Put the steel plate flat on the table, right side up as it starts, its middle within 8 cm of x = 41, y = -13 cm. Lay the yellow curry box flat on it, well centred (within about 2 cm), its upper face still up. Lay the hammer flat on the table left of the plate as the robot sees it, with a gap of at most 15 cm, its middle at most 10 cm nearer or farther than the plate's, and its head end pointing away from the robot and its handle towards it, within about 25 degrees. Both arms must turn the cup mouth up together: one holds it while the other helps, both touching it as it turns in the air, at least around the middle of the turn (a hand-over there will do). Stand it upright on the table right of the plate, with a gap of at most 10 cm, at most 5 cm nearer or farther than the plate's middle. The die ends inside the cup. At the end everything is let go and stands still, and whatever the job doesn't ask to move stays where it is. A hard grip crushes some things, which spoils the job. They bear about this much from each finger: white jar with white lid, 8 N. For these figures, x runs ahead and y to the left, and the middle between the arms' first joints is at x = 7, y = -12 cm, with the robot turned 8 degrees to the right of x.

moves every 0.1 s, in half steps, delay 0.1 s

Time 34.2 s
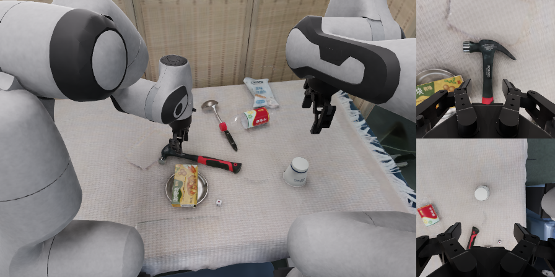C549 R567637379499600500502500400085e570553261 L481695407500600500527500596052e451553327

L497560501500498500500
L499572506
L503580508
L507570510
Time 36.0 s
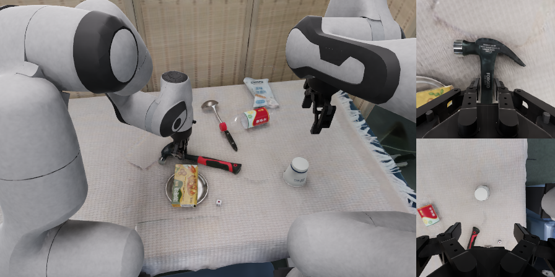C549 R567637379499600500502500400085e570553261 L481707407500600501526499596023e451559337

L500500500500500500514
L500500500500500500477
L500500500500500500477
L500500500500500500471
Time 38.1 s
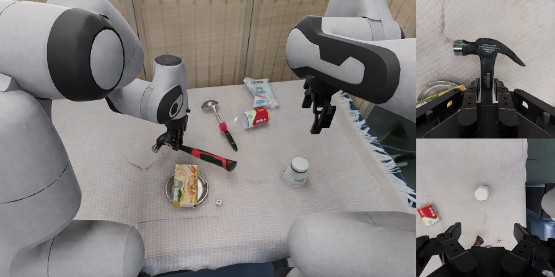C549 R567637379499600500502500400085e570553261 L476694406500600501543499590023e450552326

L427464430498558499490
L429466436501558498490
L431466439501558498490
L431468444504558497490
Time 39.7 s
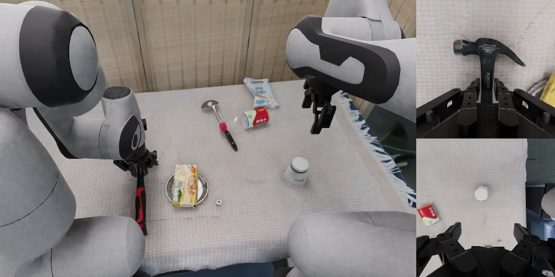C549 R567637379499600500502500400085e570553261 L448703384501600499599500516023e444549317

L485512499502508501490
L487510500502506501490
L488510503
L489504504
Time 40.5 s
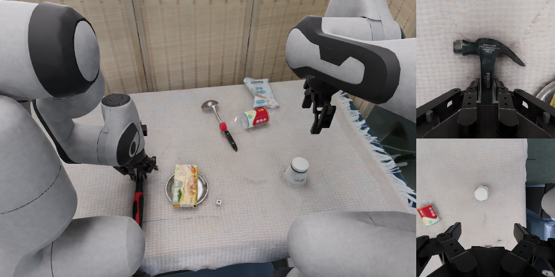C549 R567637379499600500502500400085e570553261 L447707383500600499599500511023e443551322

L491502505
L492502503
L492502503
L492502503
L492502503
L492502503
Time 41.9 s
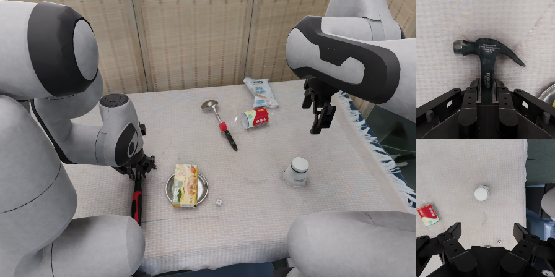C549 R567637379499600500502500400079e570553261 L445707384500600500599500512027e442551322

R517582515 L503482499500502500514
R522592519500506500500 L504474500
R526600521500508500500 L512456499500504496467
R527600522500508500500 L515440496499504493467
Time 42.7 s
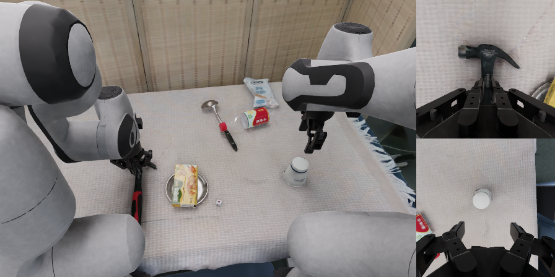C549 R571660381498600500498500400074e569548273 L445702386504600501599496514012e443549317

R527590522501506498500 L538432480499506473500
R525576518499506497500 L535442481499506478500
R525582516499506497500 L545440484501506474500
R525586518499506497500 L553438485502508468500
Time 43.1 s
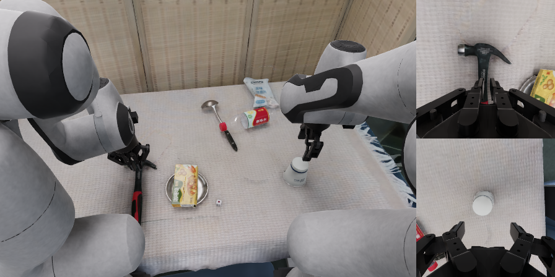C549 R573671383498600500495500400074e569546283 L446695385513599501598487514012e445547310

R526586519502506496500 L558436485502508463500
R525582516502506496500 L567426489503508455500
R522574515 L575418491505508447500
R518550513 L586414492507508442500
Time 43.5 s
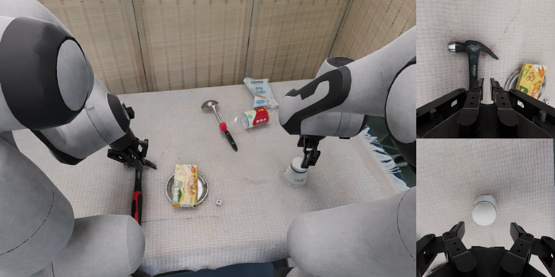C549 R575682384498600500493500400074e570545294 L450690385528596500595472513012e445546305

R515530511 L595414491508510440500
R513512510 L604422491509510438500
R512502512 L612428493509510438500
R511500514 L617434495512508437500
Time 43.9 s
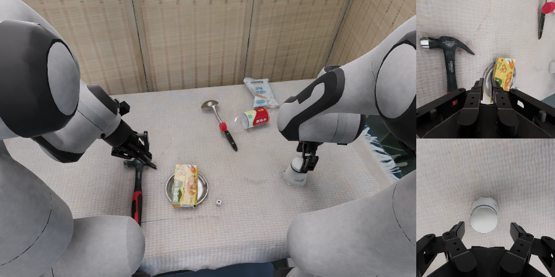C549 R575687384498600499492499400074e570545300 L458682384552586501585449512012e444545301

R512500512 L618436498512508437500
R510500511 L617438500512508437500
R507502508 L614440502512508437500
R502502505 L613444504512508437500
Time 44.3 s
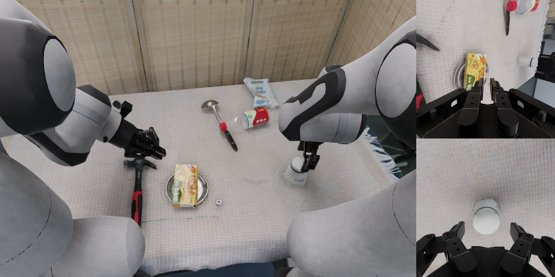C549 R576686385499600500492500400074e570545300 L470676383573569503568427510012e443545302

R499504502 L611444508513506435500
R499504502 L611444508513506435500
L610444510513506435500
L606444510514504438500
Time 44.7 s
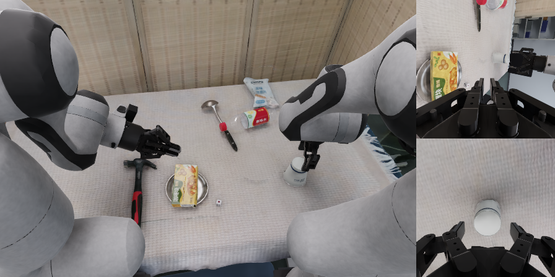C549 R577687386500600500492500400074e570545301 L482671382589546503546411508012e441547308

L598446513514504442500
L584450513514502451500
L574452512513502458500
L567454512513502464500
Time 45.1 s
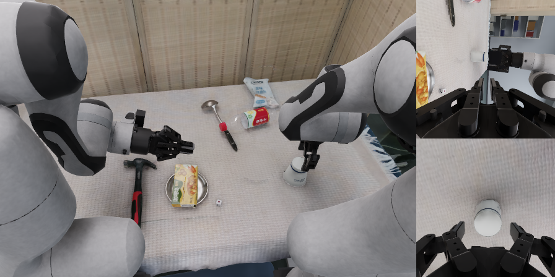C549 R577687386500600500492500400074e570545302 L491667382597524503524403507012e440549318

L561454511513502467500
L558454512514500471500
L557454511513500473500
L550458510513500477500
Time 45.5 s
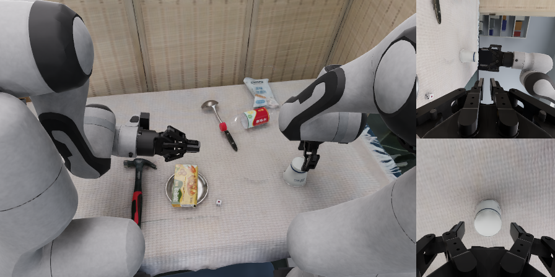C549 R577687386500600500492500400074e570545302 L496666383599514503514401506012e440551323

L549456508513500477500
L549456508514500475500
L549456508514500475500
L544460510514500480500
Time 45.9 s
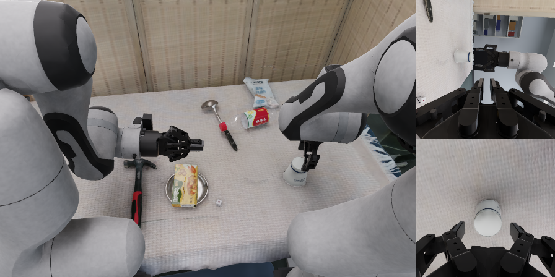C549 R577687386500600500492500400074e570545302 L498665382600508504508400506012e440552326

L540464510512500484500
L535464510511500485500
L535462510513500486500
L533460509513500486500
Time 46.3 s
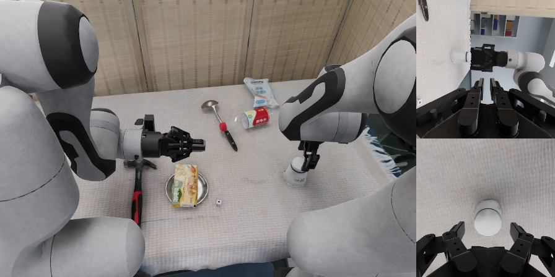C549 R577687386500600500492500400074e570545302 L499665383600506503505400505012e440553328

L533460509513500486500
L530468507510500489500
L521480503507500494500
L509490500
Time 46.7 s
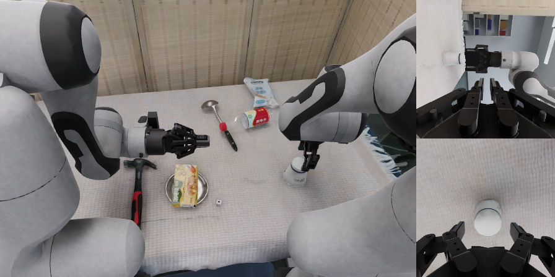C549 R577687386500600500492500400074e570545302 L503661384600500503500400501012e441553328

L500494500
L496496500
L494496499
L494496499
L494496499
L494496499
L494496499
L494498499
L496498498
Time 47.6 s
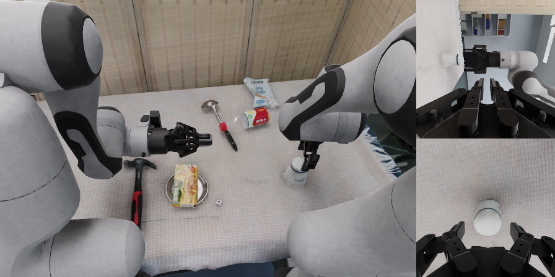C549 R577687386500600500492500400074e570545302 L504660384600499503500400499012e441553328

L497498496
L498500495
L500500496
L500500496
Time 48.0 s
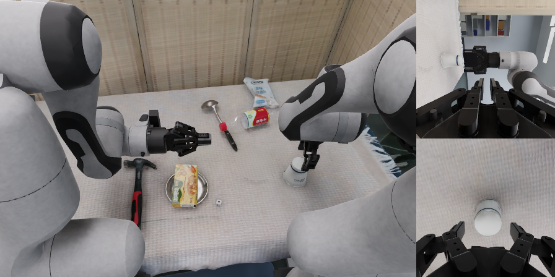C549 R577687386500600500492500400074e570545301 L503660384600500504500400499012e441553327

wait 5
R497506496
R497510496
R497516496
R496522498
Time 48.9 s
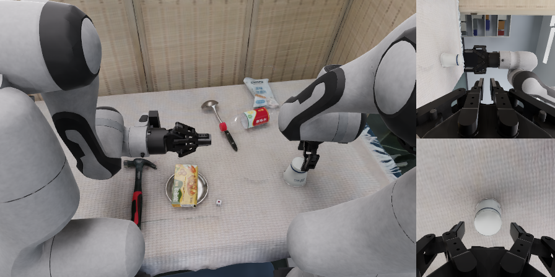C549 R577687386500600500492500400074e570545301 L503660384600500504500400499012e441553327

R497522501
R499526502
R498532504
R500532504
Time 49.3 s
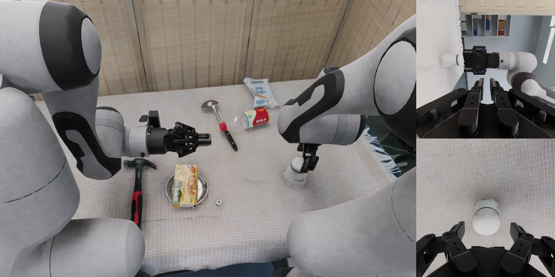C549 R576688385500600501492501400074e570545302 L503660384600500504500400500012e441553327

R500536504
R500538504
R499536506
R500536504
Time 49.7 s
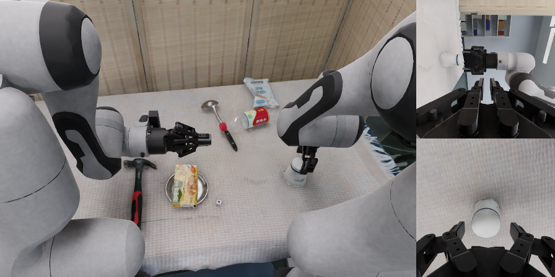C549 R576690385500600501492501400074e570545304 L503660384600500504500400500012e441553327

R499534506
R499530506
R499526506
R501522507497500501483
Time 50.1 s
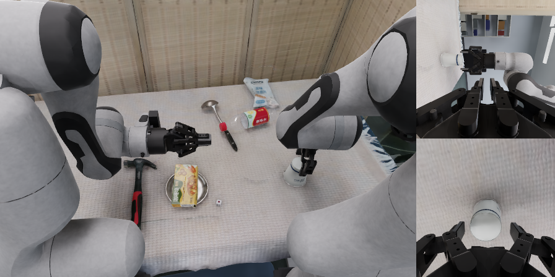C549 R576692385500600501492501400074e570545306 L503660384600500504500400500012e441553327

R501518507497500501483
R501518507497500501484
R501516507
R500512509
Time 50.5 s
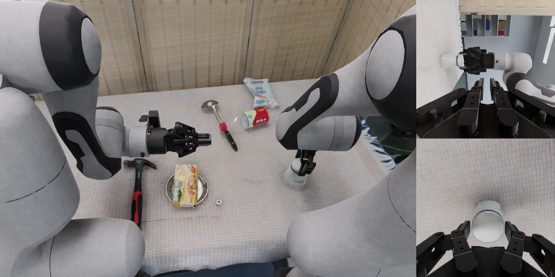C549 R576693385500600500492500400057e570546308 L503660384600500504500400500012e441553327

R500508509
R501502507
R500498504
R500496500
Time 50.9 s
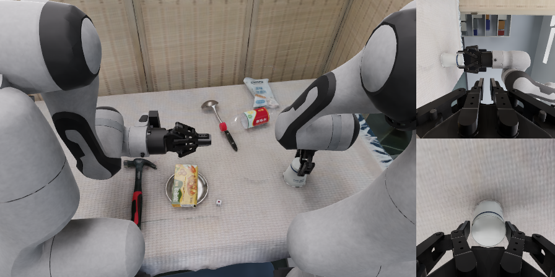C549 R576695386500600499492499400057e570546311 L503660384600500504500400500012e441553327

R499494497
R500498496
R500502496
R500506496
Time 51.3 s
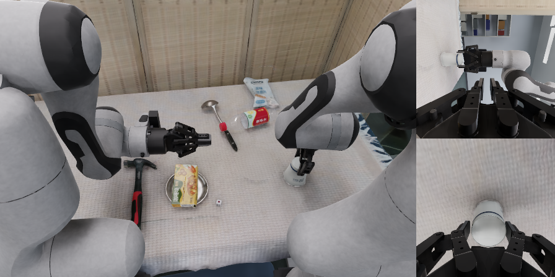C549 R576695386500600499492499400057e570546312 L503660384600500504500400500012e441553327

R500510496
R500516496
R500520496
R500522496
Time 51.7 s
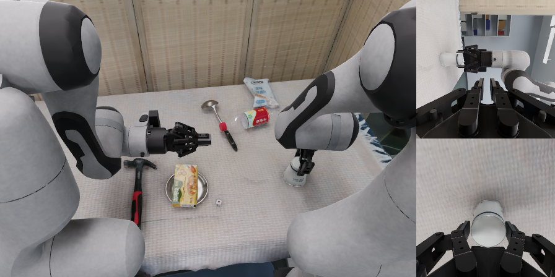C549 R576696386500600500492500400057e570546312 L503660384600500504500400500012e441553327

R500522496
R500520496
R500520496
R500518496
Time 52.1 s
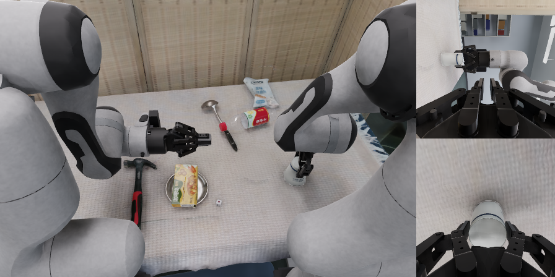C549 R576698386500600500492499400057e571547315 L503660384600500504500400500012e441553327

R499518497
R500500500
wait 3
R500486500
R500474500
R498444499501500503500
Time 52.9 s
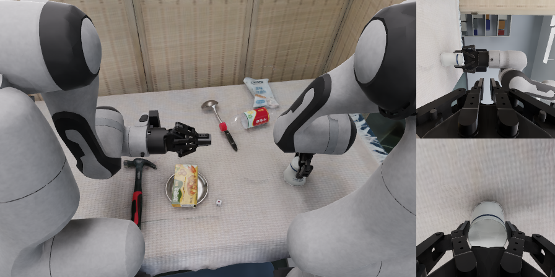C549 R576699386500600500492500400057e571547315 L503660384600500504500400500012e441553327

R495416496499500506500
R484404492499498517500
R472400489500498529500
R462414487501496540500
